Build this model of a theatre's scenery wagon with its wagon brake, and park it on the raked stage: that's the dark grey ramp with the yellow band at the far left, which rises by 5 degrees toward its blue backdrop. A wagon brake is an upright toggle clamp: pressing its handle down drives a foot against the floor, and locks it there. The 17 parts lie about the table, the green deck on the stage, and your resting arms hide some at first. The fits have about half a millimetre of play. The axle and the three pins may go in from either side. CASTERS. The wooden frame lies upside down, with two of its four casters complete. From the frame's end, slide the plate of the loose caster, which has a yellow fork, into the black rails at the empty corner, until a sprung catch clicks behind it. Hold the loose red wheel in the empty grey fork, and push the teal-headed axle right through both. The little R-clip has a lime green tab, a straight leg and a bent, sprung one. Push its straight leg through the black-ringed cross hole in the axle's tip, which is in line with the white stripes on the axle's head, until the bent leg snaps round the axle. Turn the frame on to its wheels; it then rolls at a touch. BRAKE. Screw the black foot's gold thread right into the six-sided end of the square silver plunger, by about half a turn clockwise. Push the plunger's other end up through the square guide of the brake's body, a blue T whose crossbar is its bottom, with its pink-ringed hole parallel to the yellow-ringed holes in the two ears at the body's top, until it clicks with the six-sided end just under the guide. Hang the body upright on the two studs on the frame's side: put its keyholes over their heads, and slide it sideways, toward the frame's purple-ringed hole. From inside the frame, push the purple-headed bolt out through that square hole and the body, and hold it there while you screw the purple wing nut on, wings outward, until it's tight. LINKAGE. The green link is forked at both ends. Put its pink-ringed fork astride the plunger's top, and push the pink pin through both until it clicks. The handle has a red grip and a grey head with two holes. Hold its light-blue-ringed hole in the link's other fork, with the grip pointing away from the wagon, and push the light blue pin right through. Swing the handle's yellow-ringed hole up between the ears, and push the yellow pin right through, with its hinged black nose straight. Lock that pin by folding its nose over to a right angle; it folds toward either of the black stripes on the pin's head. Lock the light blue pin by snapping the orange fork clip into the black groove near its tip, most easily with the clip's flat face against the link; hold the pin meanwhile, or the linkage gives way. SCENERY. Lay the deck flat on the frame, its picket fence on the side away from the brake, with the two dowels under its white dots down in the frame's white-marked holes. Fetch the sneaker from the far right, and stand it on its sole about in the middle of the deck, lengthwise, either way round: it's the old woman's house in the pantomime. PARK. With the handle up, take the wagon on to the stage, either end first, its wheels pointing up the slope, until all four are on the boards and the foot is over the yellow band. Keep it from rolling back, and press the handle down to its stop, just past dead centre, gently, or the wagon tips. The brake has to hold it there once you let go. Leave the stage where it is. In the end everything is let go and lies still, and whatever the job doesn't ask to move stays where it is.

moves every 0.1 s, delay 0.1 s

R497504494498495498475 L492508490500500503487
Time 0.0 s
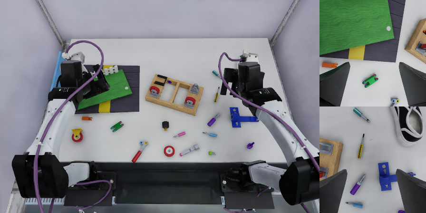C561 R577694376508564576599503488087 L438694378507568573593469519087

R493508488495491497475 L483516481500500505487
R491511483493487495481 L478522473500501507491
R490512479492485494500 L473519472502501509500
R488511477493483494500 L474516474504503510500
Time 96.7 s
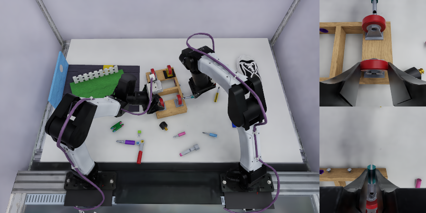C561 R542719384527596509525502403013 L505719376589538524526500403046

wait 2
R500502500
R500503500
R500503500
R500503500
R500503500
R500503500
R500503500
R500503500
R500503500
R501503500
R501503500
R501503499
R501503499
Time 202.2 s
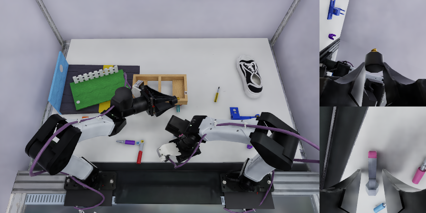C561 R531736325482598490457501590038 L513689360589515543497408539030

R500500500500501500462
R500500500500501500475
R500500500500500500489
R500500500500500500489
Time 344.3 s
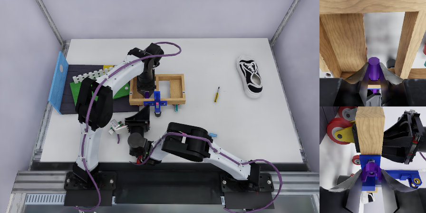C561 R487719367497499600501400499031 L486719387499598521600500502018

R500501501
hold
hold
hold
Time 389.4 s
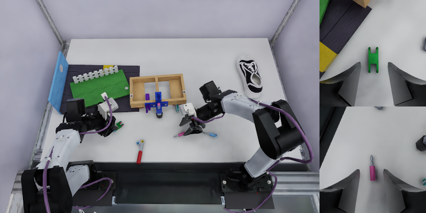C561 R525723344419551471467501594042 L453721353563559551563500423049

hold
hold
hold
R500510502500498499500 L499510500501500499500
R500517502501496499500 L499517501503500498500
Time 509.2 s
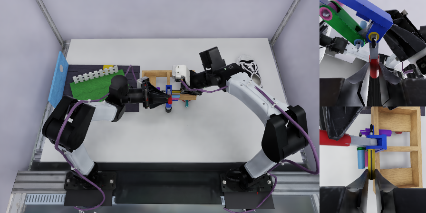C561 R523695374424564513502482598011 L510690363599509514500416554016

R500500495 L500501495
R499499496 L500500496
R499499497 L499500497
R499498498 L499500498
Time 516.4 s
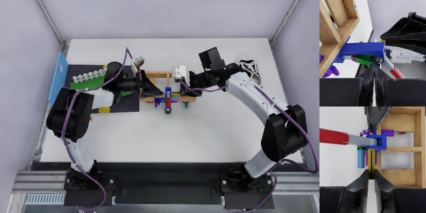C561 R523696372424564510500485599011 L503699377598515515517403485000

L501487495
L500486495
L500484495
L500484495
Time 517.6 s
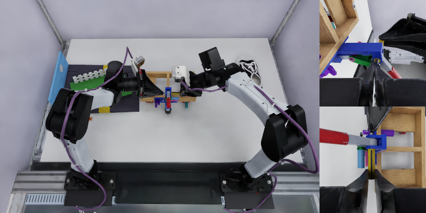C561 R523696372424564510500485599011 L504698377598516515518403486000

L505488496
L504488496
L504488496
L501489496
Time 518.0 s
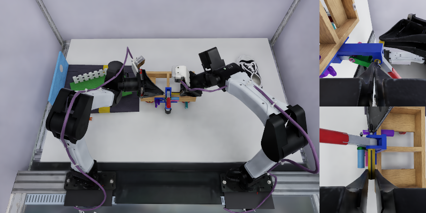C561 R523696372424564510500485599011 L504698377597516516518403487000

L498489496
L498489496502502498500
L495490496502502498500
L492491496502502498500
L489491496502502498500
L488492495502502498500
L489492495502502498500
L491493495502502499500
L494495494
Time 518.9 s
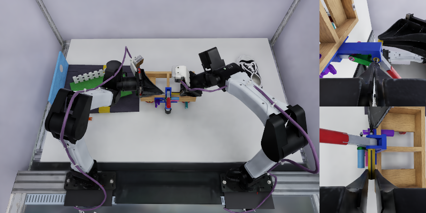C561 R523696372424564510500485599011 L502697377598515516517403486000

L494495494
L494495494
L494495494
L495496494
L497499495
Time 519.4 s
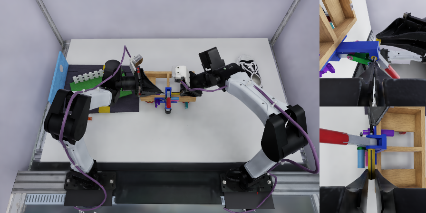C561 R523696372424564510500485599011 L502695377598514515517403485000

L498504496
L499508498
L499508499
L499507499
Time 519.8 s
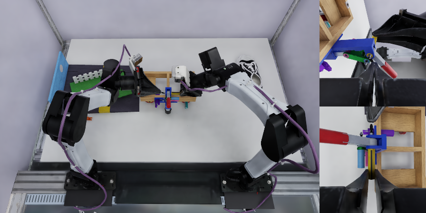C561 R523696372424564510500485599011 L501694375598513514516403483000

L500505500
L500504501
L500502502
L500502502
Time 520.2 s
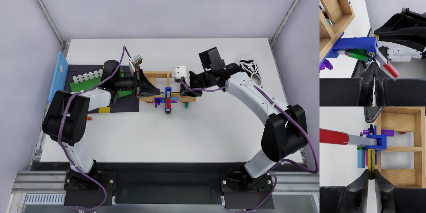C561 R523696372424564510500485599011 L501695375598514514516403484000

L500502502
L500502501
L500502501
L500502501
L500502501
L500502501
L500502501
L500502501
L500502501
R501500501 L501504502
R503500502501501500490 L501506503
R503501502 L501506503
R503501502 L503502502
R502501501 L505498502
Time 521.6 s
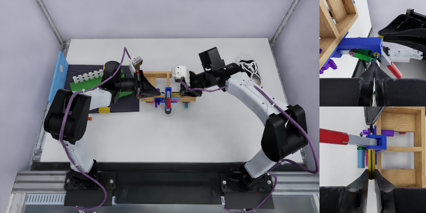C561 R523696372424564510500485599011 L501698375598515514517402487000

R502500501 L506496501
R502500501 L507495501
L507494500
R501500501 L507494500
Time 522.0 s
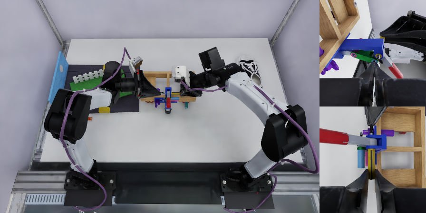C561 R523696372424564510500485599011 L501698376598516515518402487000

R501499501 L508493499
L509492499
L509492499
R500499501501500501490 L509491499
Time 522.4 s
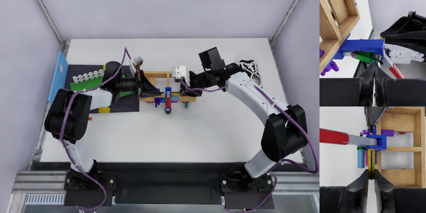C561 R523695372424564510500485599011 L502698376598516515518403487000

L509490499
L508490500
L508490500
L508489500
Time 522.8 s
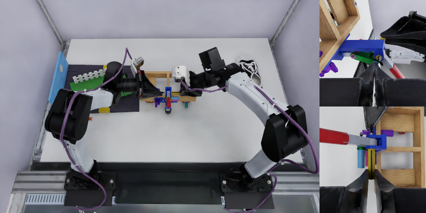C561 R523695372424564510500484599011 L503698376598516515518403487000

L507489500
L507489500
L506489500
L506489500
L506489501
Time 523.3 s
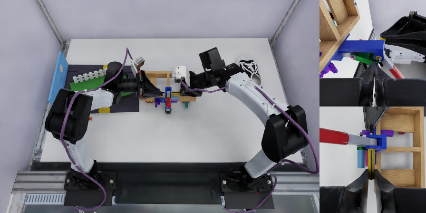C561 R523695372424564511500484599011 L503698375598516515518403487000

L504490502
L502491503
L501492502
L501493501
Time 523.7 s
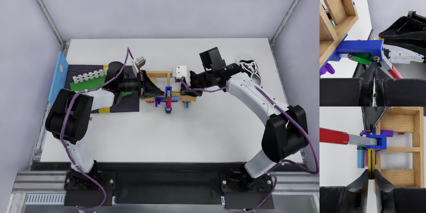C561 R523695373423563511501484599011 L504698376598516515518403487000

R498500499 L501494501
R498500498 L501494501
R498500498 L501494500
R498500498 L501496499
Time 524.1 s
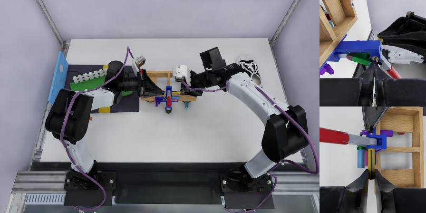C561 R523695373423563512501483599011 L504696376598515515517403485000

R497500498 L500500498
R497500498 L499501497
R498500498 L499502497
R498500499 L500502497
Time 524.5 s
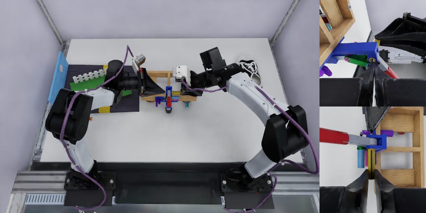C561 R523695373424563511501484599011 L505695376598514515516403483000

L500502497
L500502497
L500502497
L499502497
L499502497
L500502497
L500502497
L499502498
L499503498
L499503498
L500503499
L499503499
L499503500
L499503500
L500502500
hold
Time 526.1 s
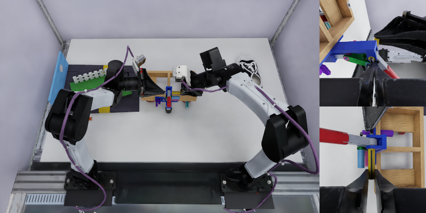C561 R523695373424563511501484599011 L505695376598514515517403484000

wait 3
R500500500 L496499502
L493498502
R501501500499500500490 L480494502501500500500
L469490502502500501500
L459493499509498506500
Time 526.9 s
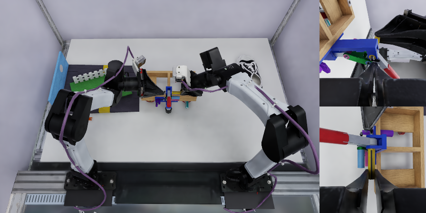C561 R523695373423563511501484599011 L503695375598515514517402486000

L456498496514495511500
L460505489518495515500
L463513486519494518500
L463520489518493521514
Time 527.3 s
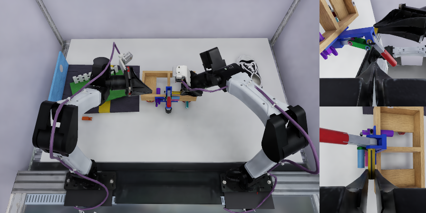C561 R523695373423563511501484599011 L491691373596520520525407474000

L462524493517492522508
L461525495517493524508
L461526495517495525500
L461526495516497527523
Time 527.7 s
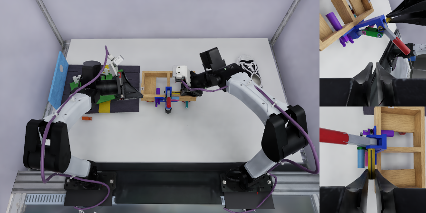C561 R523696373423563511501484599011 L482693369590532530543419460008

L460526495515498528523
L460525496514499529517
L459521497514501529500
L459518499514503529500
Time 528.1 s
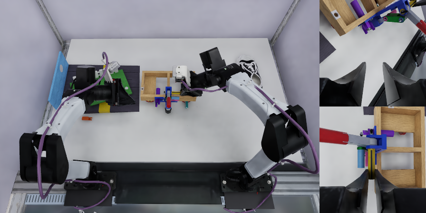C561 R523696373423563511501484599011 L473698366580548537560437450030

L459515501513505529500
L459513503513507529500
L459513503512509529500
L459513502510510529500
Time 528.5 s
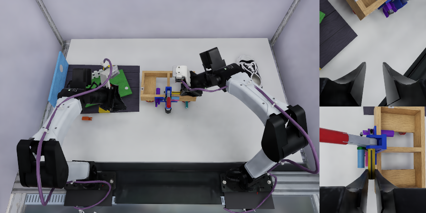C561 R523696373423563511501484599011 L462704364567564538571462440030

L459513502509511529500
L459512503508513529500
L459513503507514528500
L459515504504516528500
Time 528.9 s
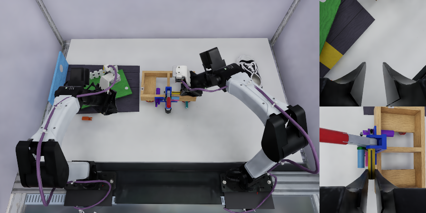C561 R523696373423563511501484599011 L455706363556575537570482431030

L460517504502517527500
L460517504500518527500
L460516504500519526500
L460515504499520525500
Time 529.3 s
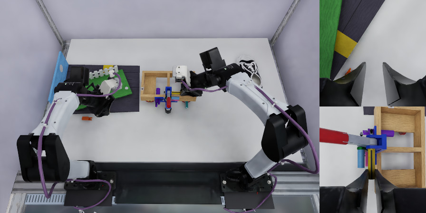C561 R523696373423563510501484599011 L445712362541586530558500419030

L461515504498520524500
L461516504496521523500
L461516504495522522500
L462515505494523520500
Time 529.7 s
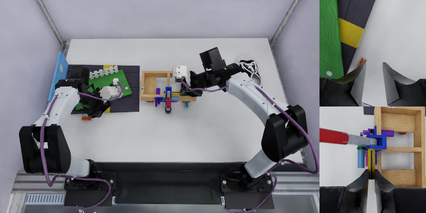C561 R523696373423563510501485599011 L437717362528594521540508409030

L462515505493524519500
L471510504494518514500
L473509504494517513500
L475508502494515512500
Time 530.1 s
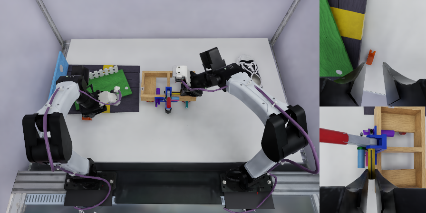C561 R523696373423563510501485599011 L430721363519597513523509403031

L475508503493515512500
L479507501494511509500
L481505501494509508500
L482504501495508508500
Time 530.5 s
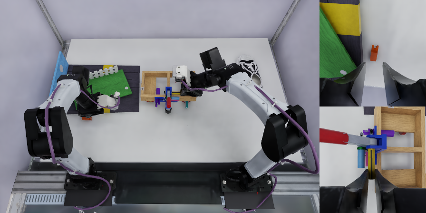C561 R523696373423563510501485599011 L426723364513599508509507401031

L482505501494508508500
L482506500494508508500
L482506500494507507500
L482505500494507507500
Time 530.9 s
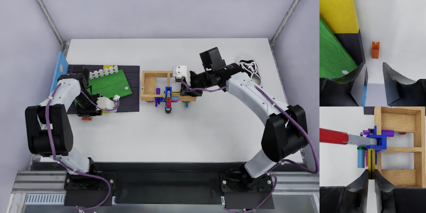C561 R523696373423563510501485599011 L423725364508600505500505400031

L485504500494505506500
L488503500495503505500
L490501500496501503500
L491500499496501503500
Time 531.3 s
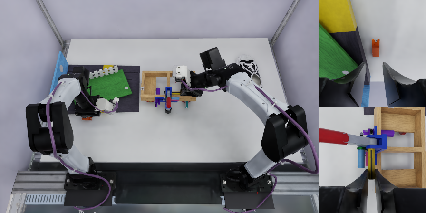C561 R523696373423563510501485599011 L422726364505600503496504400031

L492500499496500502500
L492500499496500502500
L493501498496499502500
L495501497497500501500
